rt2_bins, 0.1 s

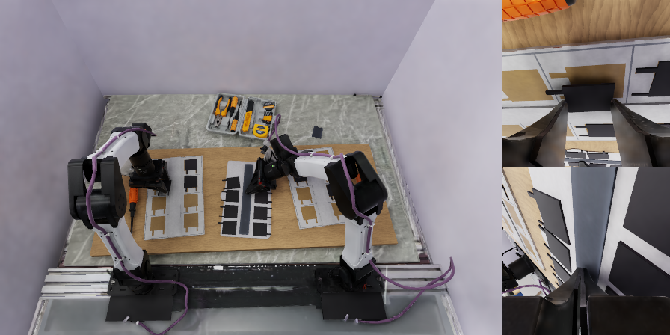R 292 -7 32, 3 74 -67, -2 -67 -74, 0. L 312 282 38, -8 -1 -100, 100 -1 -8, 43. Camera -164 10 964, 50 -2 -86, -1 -100 2

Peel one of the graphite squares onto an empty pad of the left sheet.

0 128 128 128 128 128 128 255 127 128 128 128 128 128 160
